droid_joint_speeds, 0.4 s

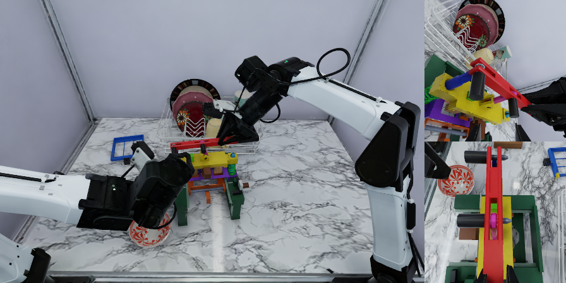R joints 40 119 123 -70 -34 -51, 302 -24 247, -9 64 -76, 99 14 0, 16. L joints -78 82 52 1 -60 -86, 219 76 247, 94 -24 -23, 7 -52 85, 33. Camera -186 11 652, 77 -1 -64, 0 -100 2

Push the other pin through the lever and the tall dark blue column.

[0.00, 0.00, 0.00, 0.00, 0.00, 0.00, 1.00, 0.01, -0.13, -0.10, -0.02, 0.01, 0.01, 0.64]
